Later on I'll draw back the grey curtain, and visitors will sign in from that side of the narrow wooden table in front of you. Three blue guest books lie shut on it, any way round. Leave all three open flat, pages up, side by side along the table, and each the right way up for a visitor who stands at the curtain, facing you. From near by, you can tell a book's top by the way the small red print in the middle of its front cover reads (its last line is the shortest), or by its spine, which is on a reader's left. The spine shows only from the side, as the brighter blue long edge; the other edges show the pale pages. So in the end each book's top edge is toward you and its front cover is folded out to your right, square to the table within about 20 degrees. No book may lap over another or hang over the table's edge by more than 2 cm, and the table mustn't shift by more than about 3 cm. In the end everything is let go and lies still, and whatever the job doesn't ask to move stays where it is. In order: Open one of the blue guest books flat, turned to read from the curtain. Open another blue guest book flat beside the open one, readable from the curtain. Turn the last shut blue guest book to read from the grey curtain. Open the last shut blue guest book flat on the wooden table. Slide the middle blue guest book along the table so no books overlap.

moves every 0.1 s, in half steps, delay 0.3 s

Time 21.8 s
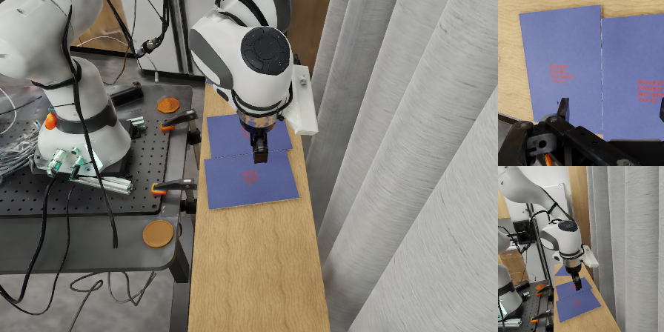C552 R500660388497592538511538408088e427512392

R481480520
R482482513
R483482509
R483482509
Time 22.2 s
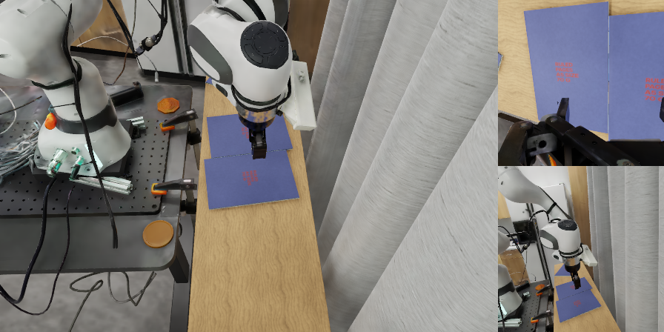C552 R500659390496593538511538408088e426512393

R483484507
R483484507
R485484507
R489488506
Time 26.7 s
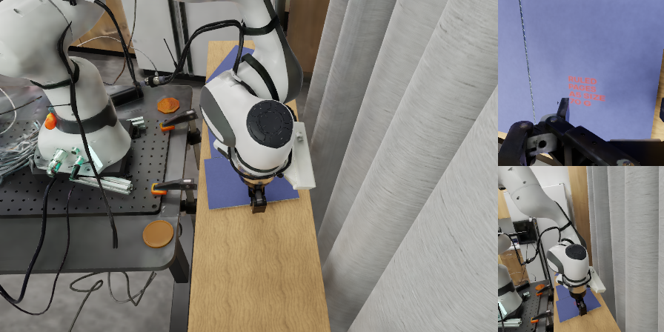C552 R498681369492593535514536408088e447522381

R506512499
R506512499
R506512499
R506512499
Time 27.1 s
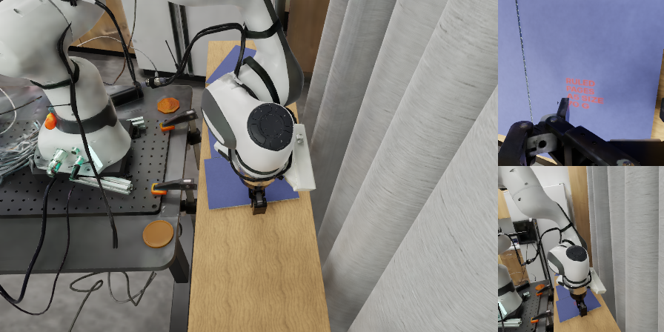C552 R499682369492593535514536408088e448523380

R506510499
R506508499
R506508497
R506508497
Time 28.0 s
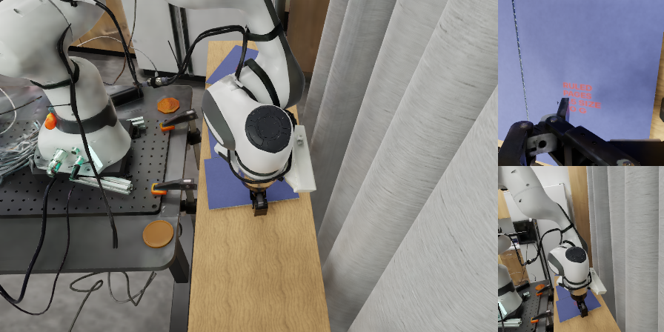C552 R500683369494594535514535407088e449523380

R497504505
R496500509
R494500513
R495500515
R491500518
R489498520
R490496522
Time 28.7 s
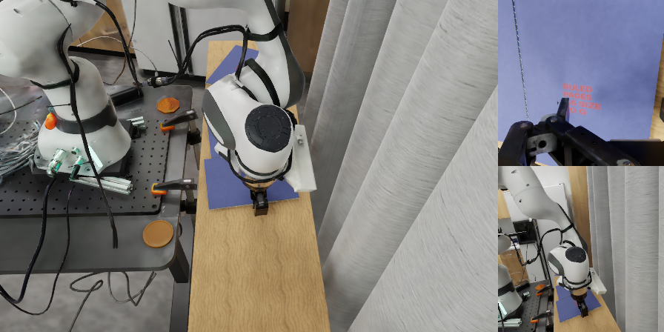C552 R500683369495594534514535407088e449523380

R488492526
R487484531
R485476531
R485464531
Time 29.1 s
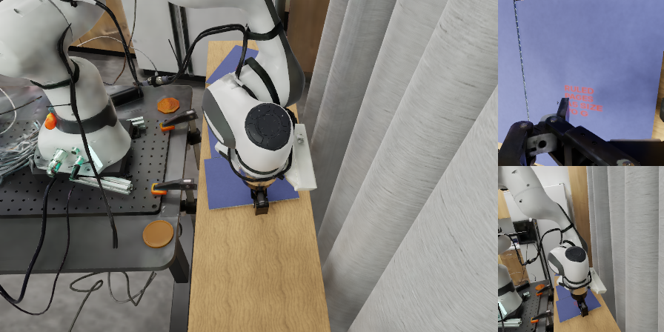C552 R500683370495594534514535407088e449523380

R483452531
R484440533
R482432538
R479426542
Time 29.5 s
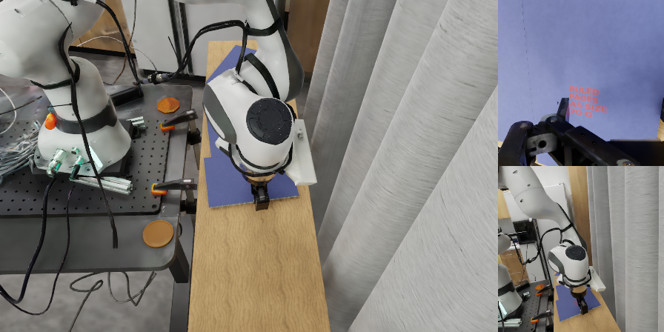C552 R500682373495594534516535408088e448522382

R476424545
R472424550
R469424552
R467426557
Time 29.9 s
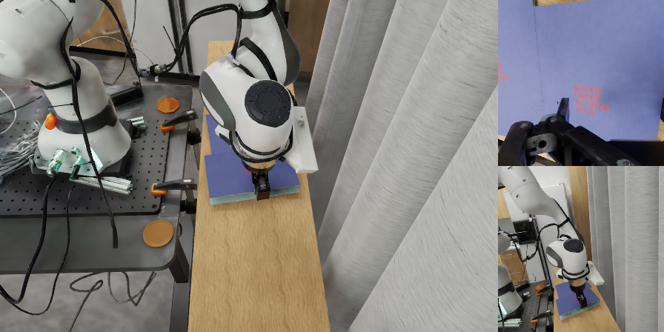C552 R501676376496594534516534407088e443519385

R466428557
R466432559
R466436559
R466448551
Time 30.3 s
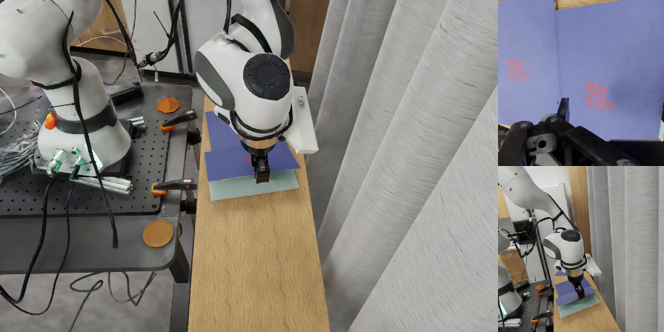C552 R500668382496594534516534407088e435515389

R467460541
R469470532
R470476528
R472478527
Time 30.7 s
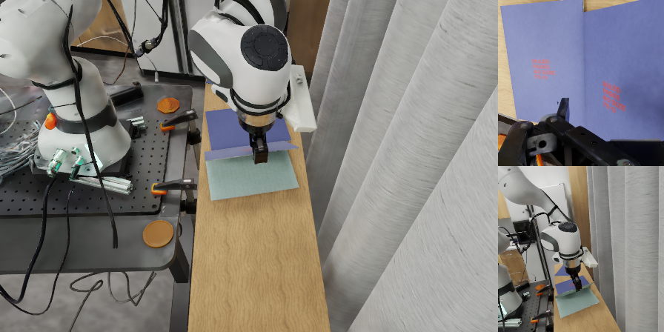C552 R499662389496594534516535408088e428513393

R474478527
R476478525
R477480520
R478482516
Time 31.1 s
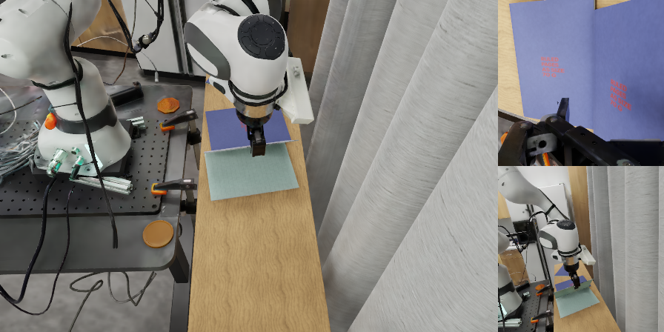C552 R498661392496594534516534407088e425512394

R480482512
R480482512
R482482511
R482482511
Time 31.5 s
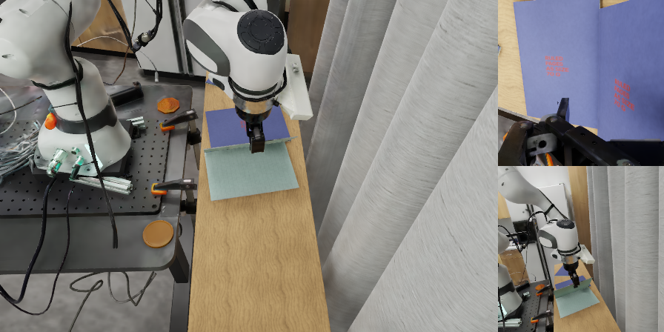C552 R498660394496594534516534407088e424512395

R483484509
R487488504
R492494499
R495498497
R499502496
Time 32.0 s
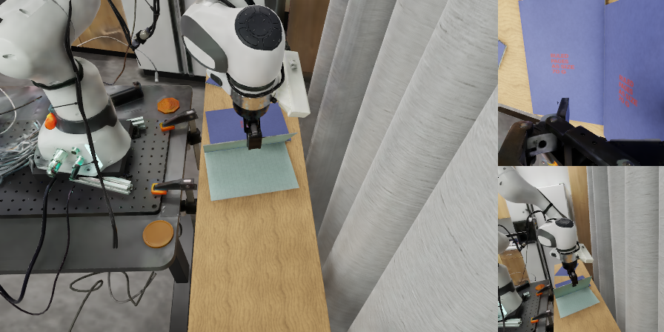C552 R496658395495594534515535407088e422511395

R501504496
R504504497
R504504497
R504504499
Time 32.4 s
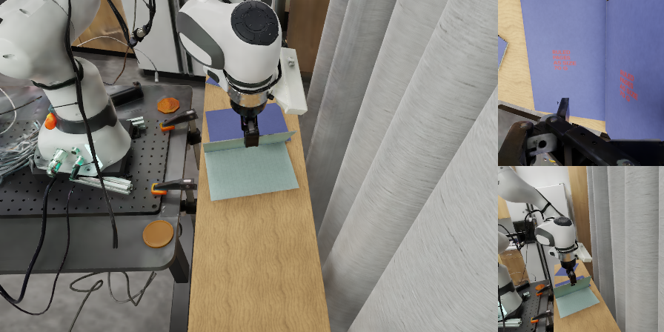C552 R495658395495594534514534407088e419511396

R504504499
R504504499
R504504499
R504504499
R504502499
R506502499
R504500499
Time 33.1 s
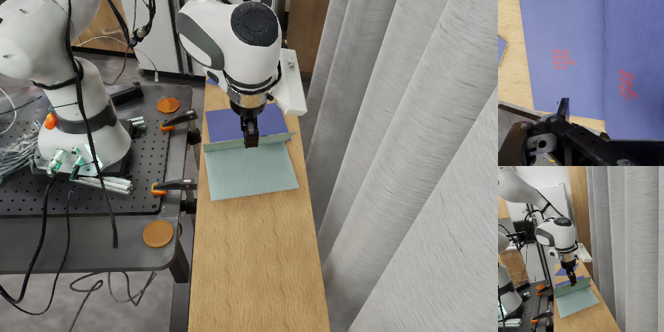C552 R495658395495594534514534407088e420511396

hold
hold
hold
hold
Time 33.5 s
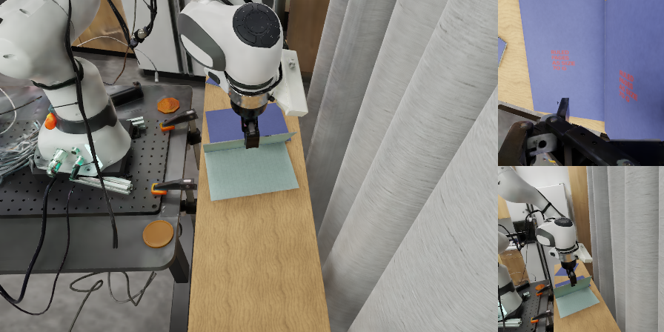C552 R495658395494594534514534407088e420511396

R501488496500500500480
R501474492500500500480
R500470490500500500462
R501466492500500500472
R497470492500502500460
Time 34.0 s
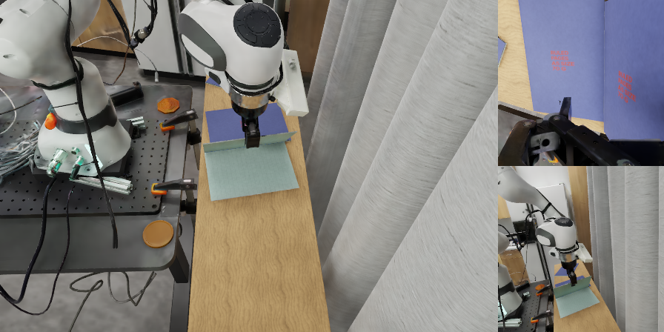C552 R495658395494594534515534407079e420511396

R495474495500504500469
R495480493498504500463
R493484493496504499473
R493490497494504499477
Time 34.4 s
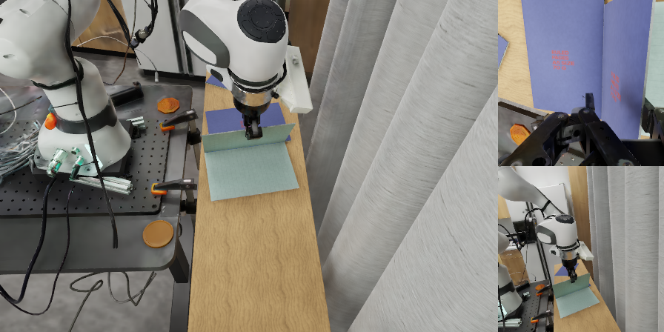C552 R496655394494594534516535408038e419511396

R492496499494504499487
R492496501494504499500
R492496501494504499500
R492498499494504499500
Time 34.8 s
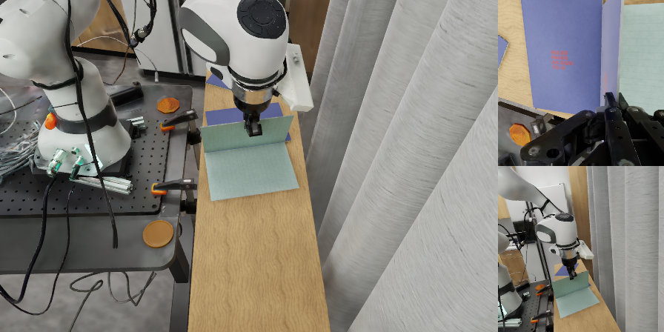C552 R497654393494594533516534407003e418511396

R492498499496504499500
R492498499496504499498
R492498499
R493498497
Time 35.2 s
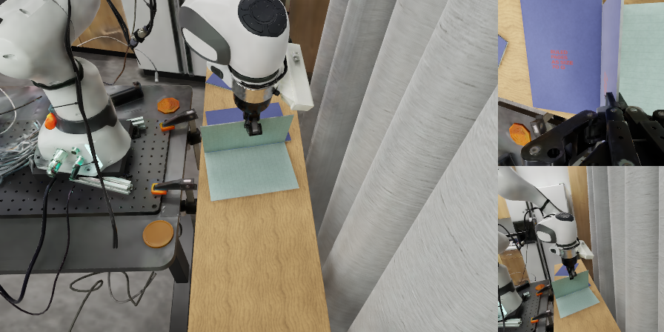C552 R497654393494594533516533407002e417511396

R493498497
R495498497
hold
hold
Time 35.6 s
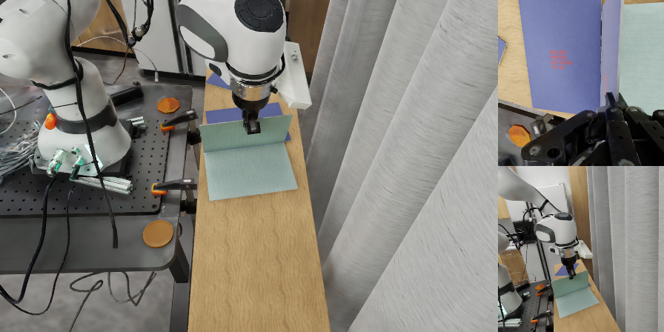C552 R496654394495595531515532406002e416510397

R504500499
R504500499
R504500499
R504500499
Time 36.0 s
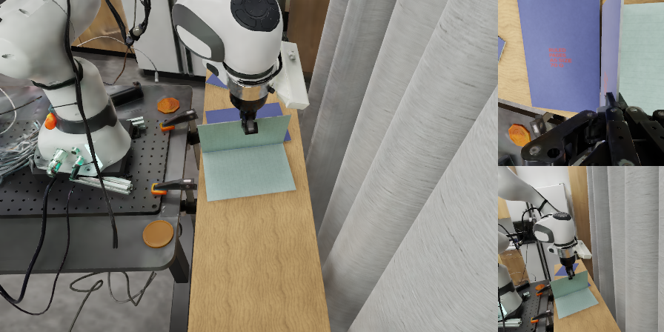C552 R495654393495595531514531406002e415510397

R504500499
R504500501
R504500501
R504500501
R504500501
R504500501
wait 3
R498498490498492500498
R497494482496484499498
R492488465492470499498
R485482450489460498498
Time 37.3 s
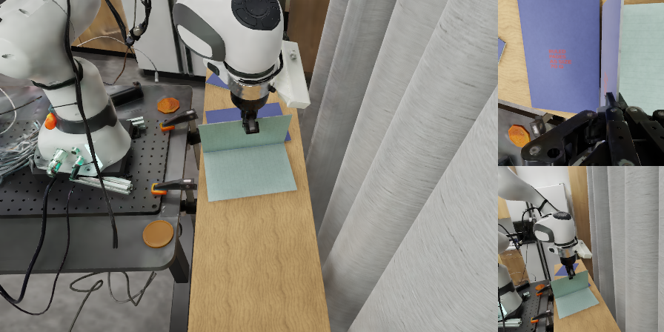C552 R496653393495595530515531406002e415510397

R479480441489452496498
R475476439491450496498
R471476440491450496498
R467478441491448496498
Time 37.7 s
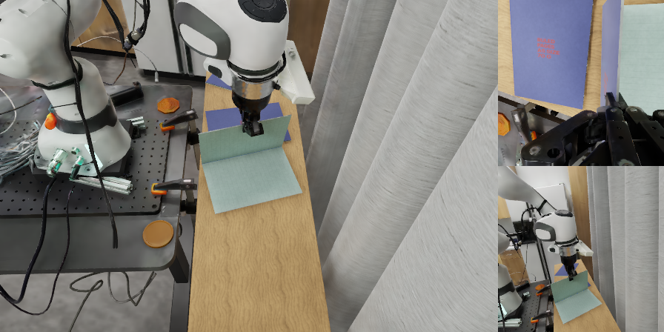C552 R495653388492597523529525408002e415510397

R463482444491448494498
R458486447493448493498
R454490449492448491498
R455492451492446489498
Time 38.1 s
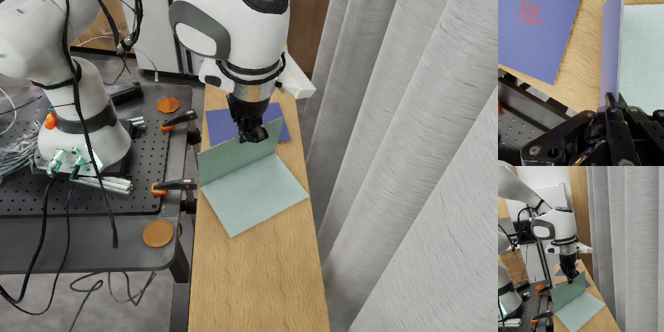C552 R494651378490598514553517417002e412510397

R453494456492446487498
R453494462491448485498
R453496466491448485498
R454496468493446485498
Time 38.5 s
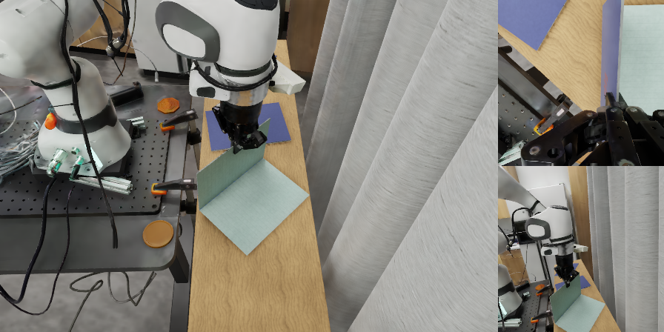C552 R490649370491599507574512433002e408510397

R458496467496446489498
R463496466498444490498
R471498465501444492498
R477498463501444494498
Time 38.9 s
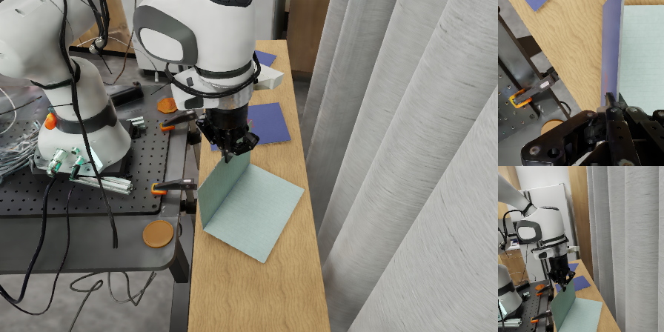C552 R485649364496600501589504455002e403510398

R481500463501444496498
R485500464502444498498
R490502465502444498498
R496502464502444498498
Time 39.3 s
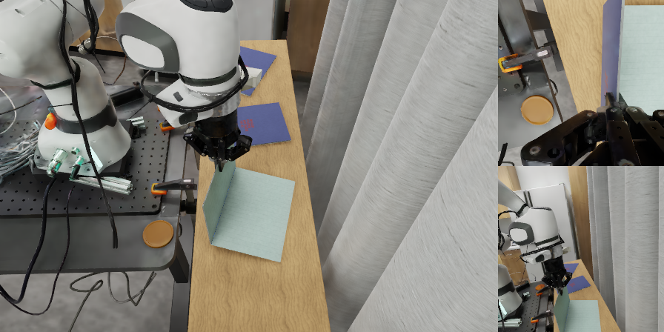C552 R482649358499600500598501481002e399510398

R502502463502444500498
R506504464500444500498
R510506464500444500498
R512508463502442500498
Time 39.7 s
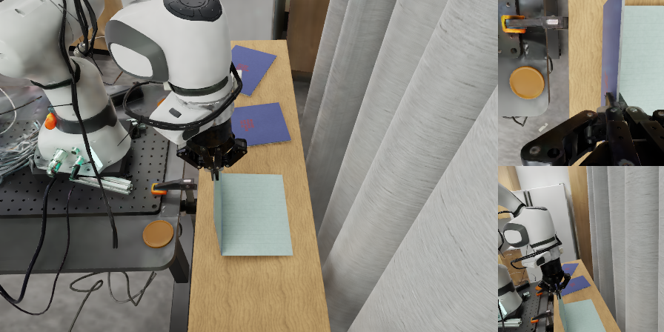C552 R481648352500600500600500509002e399510396

R513508461502442500498
R515508459502442500498
R514508455504444497498
R514508453507444495498
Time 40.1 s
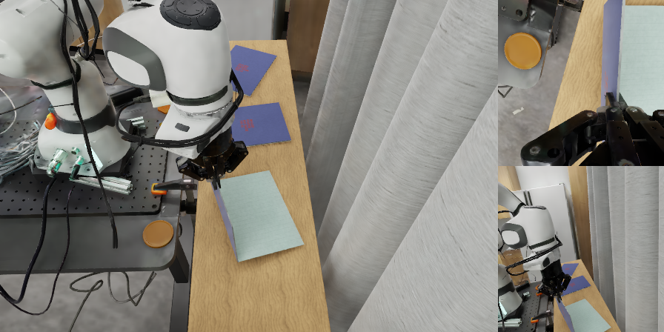C552 R482648347501600499593499536002e400510393

R515510449510446490498
R517510446514448487498
R520510442514448489498
R524510439514448489498
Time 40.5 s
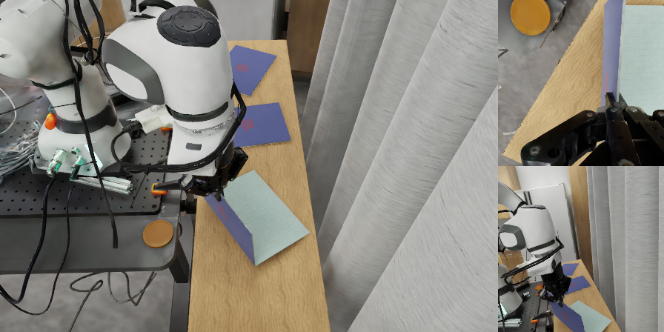C552 R483648340503600501579497561002e404510390

R527510436515446491498
R531512434515446493498
R534514431516446497498
R538516428516446497498
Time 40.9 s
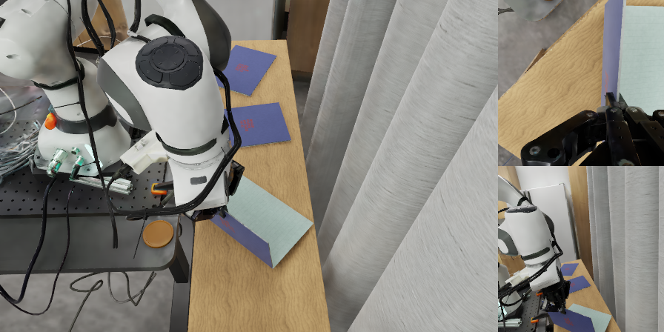C552 R486648331509599509561487579002e410511385

R543520425516446499498
R547522424518446499498
R550524428518446501498
R551524432518446501498
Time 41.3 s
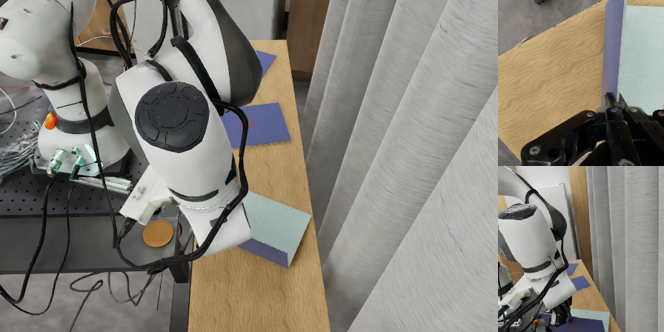C552 R490649322509598519537479590002e423513382

R550530426516452501514
R547536421516458501500
R535532435512470500500
R523544435510482500511
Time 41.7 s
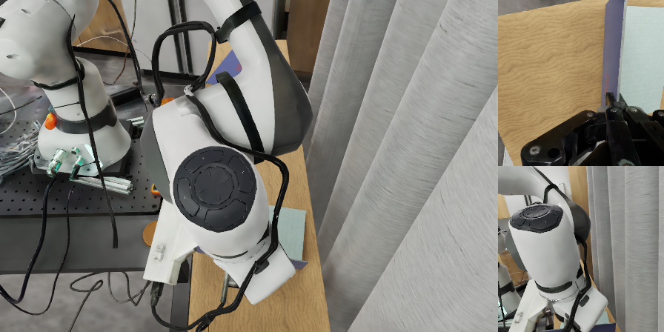C552 R496650312504596528512472595003e440520377

R515554434508492499509
R512550445506496499506
R511562445506498499516
R511570447506498499516
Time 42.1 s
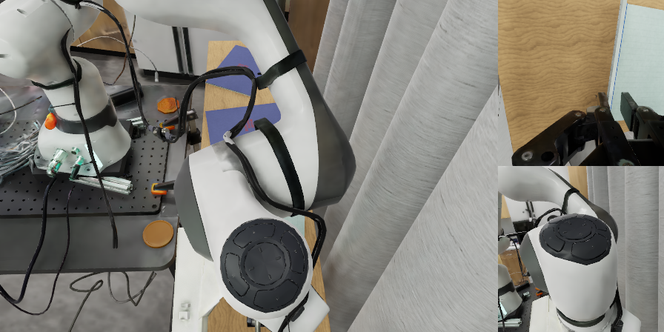C552 R500654303499595532499468595019e451527371

R511560457506498497516
R509566462506498497517
R510566468506498497509
R511560472504500497506
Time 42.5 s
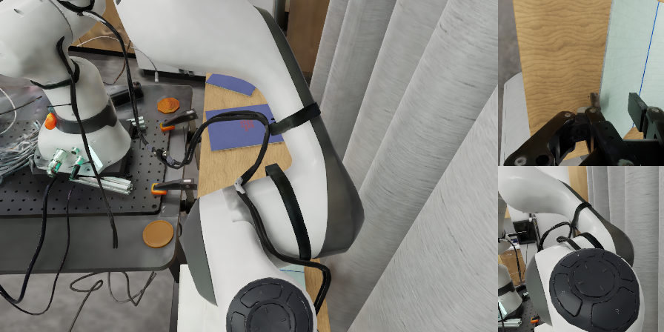C552 R501663294498595532498468595038e458536364

R510556476
R510550478
R511542480
R509536482
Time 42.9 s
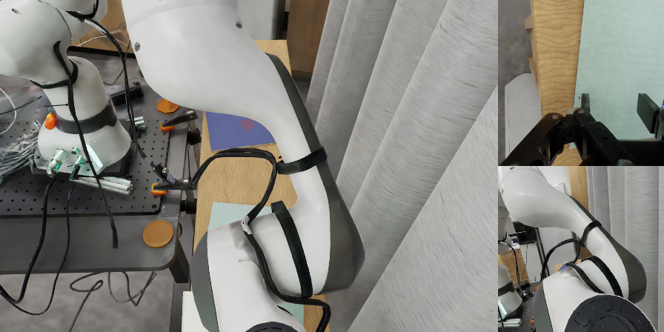C552 R501672290497594533498467594051e462543359

R509528484
R509518482
R508510478
R508504476
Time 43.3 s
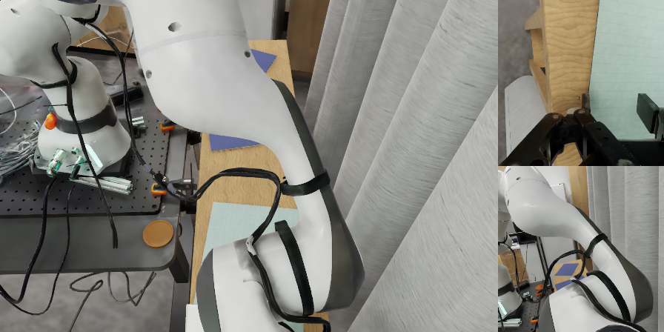C552 R501678288497594534498466594051e464548356

R508502476
R506502479
R506504487
R505504493
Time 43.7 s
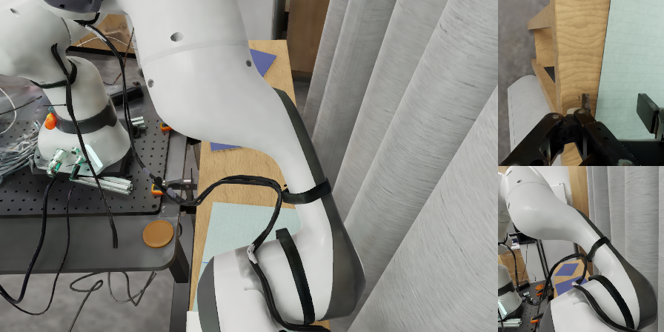C552 R501679286497594533498467594051e464550355

R504504499
R504504501
R504504501506498497500
R502502502
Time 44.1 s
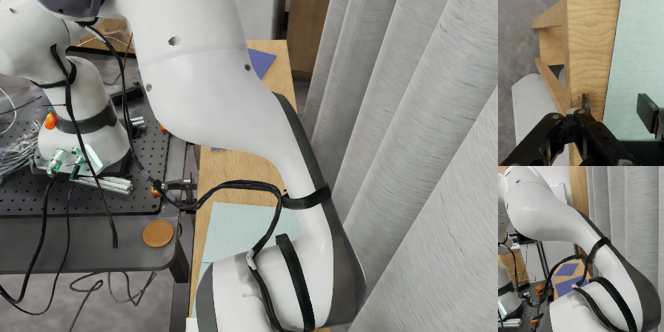C552 R502678283497595532498468595051e464550354

hold
hold
hold
hold
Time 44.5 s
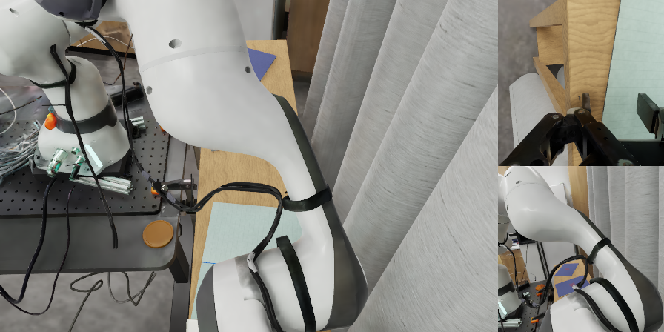C552 R502679283498594534497466594051e464551353

hold
hold
hold
hold
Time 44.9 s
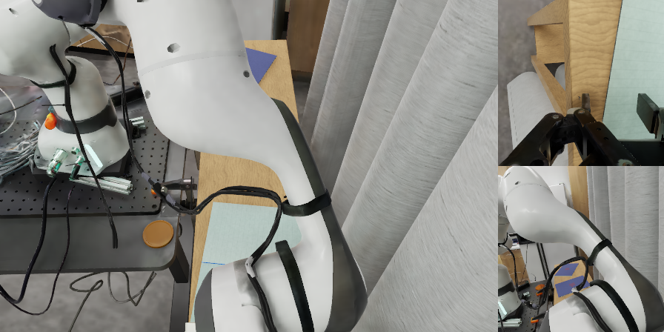C552 R502679283498594535497465594051e464551353

hold
R500480512498500500505
R498460525498500500505
R498426555498498500505
R493396585
R485406608498498502505
R479428622
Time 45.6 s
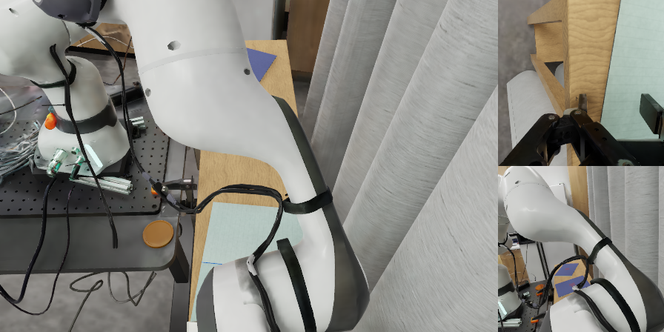C552 R503678284499594534496466594056e463550354

R472456625
R470480595
R469488589494500503500
R471490588494500503500
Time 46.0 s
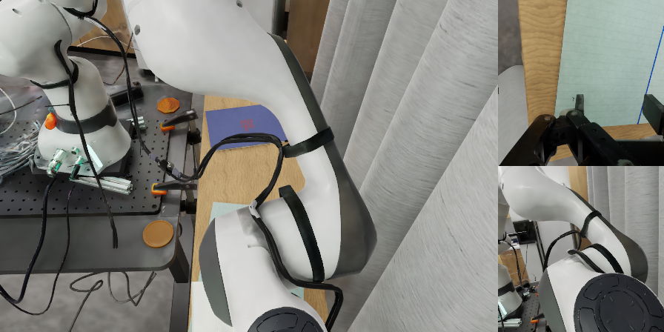C552 R505666296499593536494464593061e460540362

R473488598494500503500
R478486581494500503500
R479486585492500503506
R479486589492500501506
